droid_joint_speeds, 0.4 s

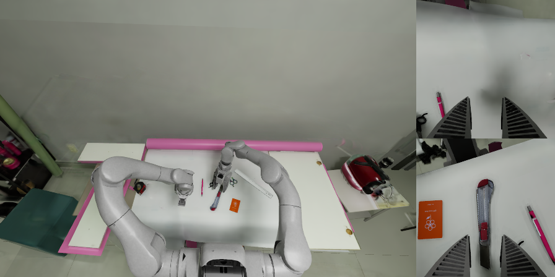R joints 32 -9 -137 -58 34 37 65, 489 -32 61, -21 8 -97, 36 93 0, 53. L joints -68 38 151 -135 14 -5 -53, 420 198 122, 27 14 -95, 2 99 15, 53. Camera -101 58 1227, 66 0 -75, 3 -100 2

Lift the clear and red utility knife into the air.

[-0.10, 0.04, -0.01, 0.10, -0.07, 0.06, -0.05, 0.55, 0.00, 0.00, 0.00, 0.00, 0.00, 0.00, 0.00, 0.55]
